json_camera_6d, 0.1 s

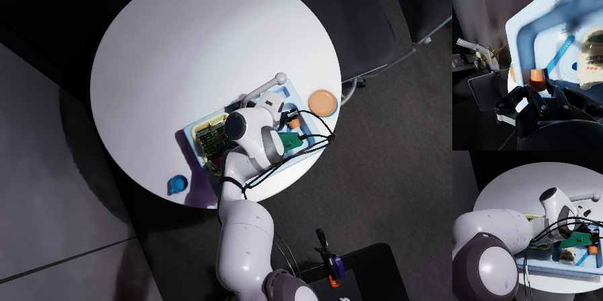R 212 -108 1109, 56 -14 82, -76 30 57, 40. Camera 1145, 0 -17 -99
{"arm": {"position": [0.212, -0.108, 1.109], "rotation": [0.322, 0.945, -0.060, -0.765, 0.297, 0.572], "gripper": 0.040}}

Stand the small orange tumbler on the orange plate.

{"arm": {"position": [0.210, -0.108, 1.050], "rotation": [0.349, 0.937, -0.029, -0.785, 0.309, 0.536], "gripper": 0.001}}
